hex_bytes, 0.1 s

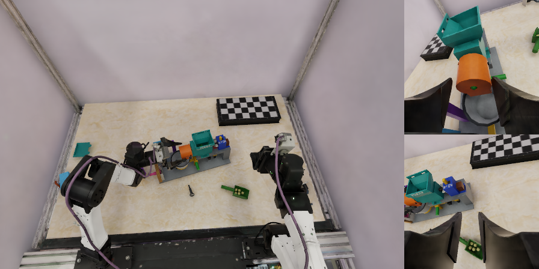R 201 756 427, -26 30 92, 94 31 16, 30. L -88 854 494, 96 2 29, 26 34 -90, 70. Camera 983, 0 83 56, 100 0 0

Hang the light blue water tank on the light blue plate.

800800800800800800A9A80180480580080080039A
